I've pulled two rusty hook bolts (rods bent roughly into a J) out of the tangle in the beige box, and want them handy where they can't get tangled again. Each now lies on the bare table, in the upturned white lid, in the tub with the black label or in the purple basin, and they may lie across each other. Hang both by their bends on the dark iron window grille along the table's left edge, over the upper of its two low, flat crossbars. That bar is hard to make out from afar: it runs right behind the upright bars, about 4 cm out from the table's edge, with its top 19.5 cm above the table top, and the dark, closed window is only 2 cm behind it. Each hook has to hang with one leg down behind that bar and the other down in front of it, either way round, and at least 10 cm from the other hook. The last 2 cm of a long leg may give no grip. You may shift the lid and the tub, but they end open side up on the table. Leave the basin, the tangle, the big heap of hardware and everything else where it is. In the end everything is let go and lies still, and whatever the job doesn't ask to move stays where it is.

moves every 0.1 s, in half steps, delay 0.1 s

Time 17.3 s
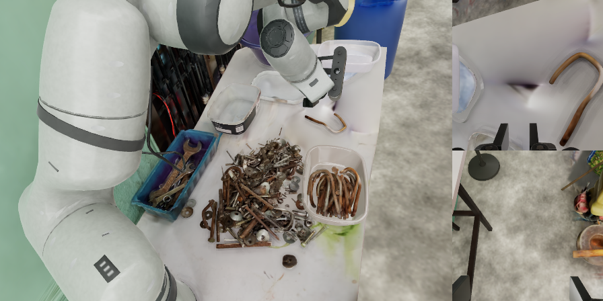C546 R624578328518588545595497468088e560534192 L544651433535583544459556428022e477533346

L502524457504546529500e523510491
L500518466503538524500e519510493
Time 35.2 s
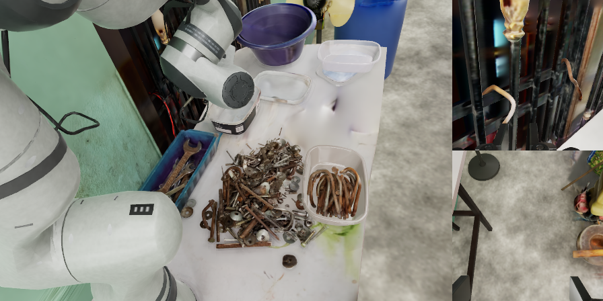C546 R624578328518588545595497468088e560534192 L453620443459536584588490547022e445508317

hold
hold
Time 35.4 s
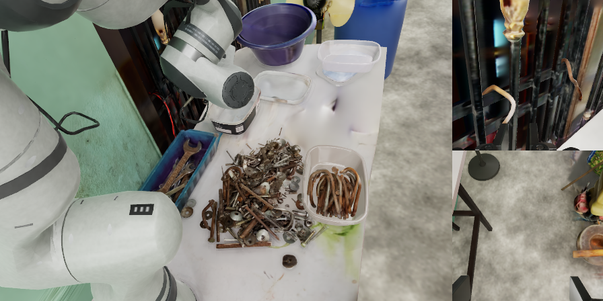C546 R624578328518588545595497468088e560534192 L453620443459536584588490547022e445508317

hold
hold
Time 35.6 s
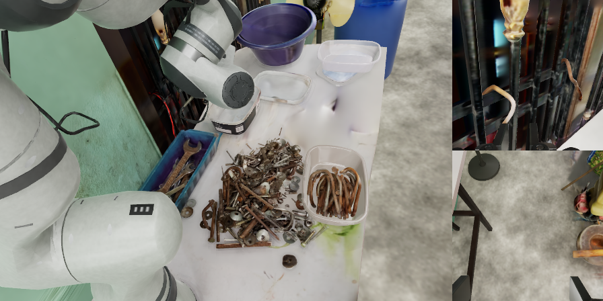C546 R624578328518588545595497468088e560534192 L453620443459536584588490547022e445508317

done
